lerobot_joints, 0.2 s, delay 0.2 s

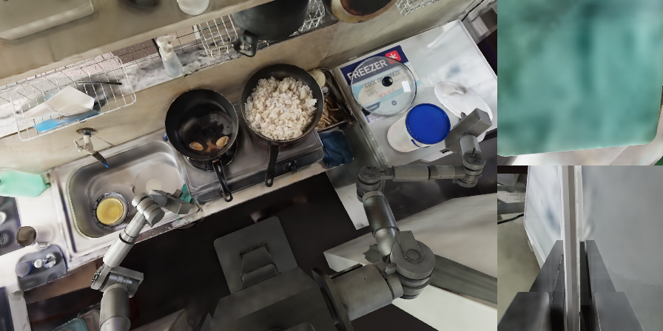R joints 142 -70 0 -97 -4 77 28, 352 -992 346, 56 -65 -52, -34 40 -85, 4. L joints -124 -75 145 -101 -46 96 -18, 456 203 162, -5 -24 -97, -69 -69 21, 80. Camera 276 -40 1353, 19 -7 -98, -36 -93 0
{"right_j1.pos": 142.3, "right_j2.pos": -69.7, "right_j3.pos": 0.5, "right_j4.pos": -96.7, "right_j5.pos": -3.9, "right_j6.pos": 76.7, "right_j7.pos": 28.4, "right_grip.pos": 4, "left_j1.pos": -123.6, "left_j2.pos": -75.4, "left_j3.pos": 145.2, "left_j4.pos": -100.9, "left_j5.pos": -46.3, "left_j6.pos": 96.2, "left_j7.pos": -17.6, "left_grip.pos": 100}

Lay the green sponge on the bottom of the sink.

{"right_j1.pos": 142.2, "right_j2.pos": -69.6, "right_j3.pos": 0.7, "right_j4.pos": -96.5, "right_j5.pos": -4.8, "right_j6.pos": 77.2, "right_j7.pos": 28.5, "right_grip.pos": 54, "left_j1.pos": -123.6, "left_j2.pos": -75.4, "left_j3.pos": 145.2, "left_j4.pos": -100.9, "left_j5.pos": -46.3, "left_j6.pos": 96.2, "left_j7.pos": -17.6, "left_grip.pos": 72}
